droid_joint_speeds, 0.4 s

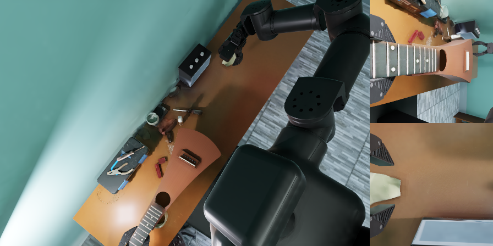R joints -53 -93 93 -92 -7 2 49, 290 -565 69, 0 1 -100, 100 -8 0, 68. L joints 43 80 -4 -85 40 -46 -63, 202 318 158, -2 -87 -50, -100 2 0, 51. Camera 192 13 1041, 11 -18 -98, -85 -53 0

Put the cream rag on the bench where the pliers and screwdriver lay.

[0.01, 0.02, 0.01, 0.06, 0.00, -0.04, -0.01, 0.37, 0.00, 0.00, 0.00, 0.00, 0.00, 0.00, 0.00, 0.91]
